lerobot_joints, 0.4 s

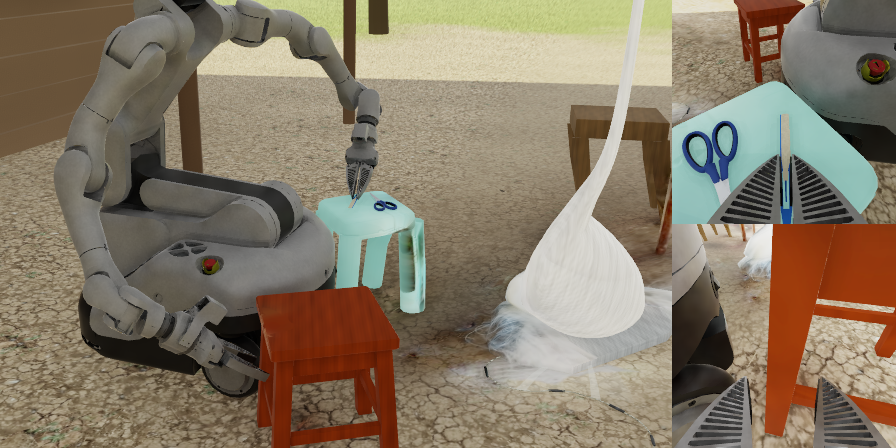R joints -78 -25 16 -61 0 30 54, 293 -315 165, 58 56 -60, 70 -71 1, 75. L joints -24 77 152 -49 -72 -67 -65, 284 422 352, 9 -72 -69, -99 -13 0, 9. Camera 971 -1676 1060, -32 88 -34, 94 34 0
{"right_j1.pos": -78.0, "right_j2.pos": -24.8, "right_j3.pos": 16.1, "right_j4.pos": -60.9, "right_j5.pos": -0.4, "right_j6.pos": 29.6, "right_j7.pos": 54.2, "right_grip.pos": 62, "left_j1.pos": -23.9, "left_j2.pos": 77.1, "left_j3.pos": 151.9, "left_j4.pos": -48.9, "left_j5.pos": -72.0, "left_j6.pos": -66.6, "left_j7.pos": -65.2, "left_grip.pos": 8}

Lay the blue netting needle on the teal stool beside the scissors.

{"right_j1.pos": -77.1, "right_j2.pos": -24.4, "right_j3.pos": 15.4, "right_j4.pos": -60.5, "right_j5.pos": -1.1, "right_j6.pos": 28.9, "right_j7.pos": 53.6, "right_grip.pos": 63, "left_j1.pos": -21.8, "left_j2.pos": 76.2, "left_j3.pos": 151.0, "left_j4.pos": -47.8, "left_j5.pos": -73.7, "left_j6.pos": -67.4, "left_j7.pos": -65.8, "left_grip.pos": 3}
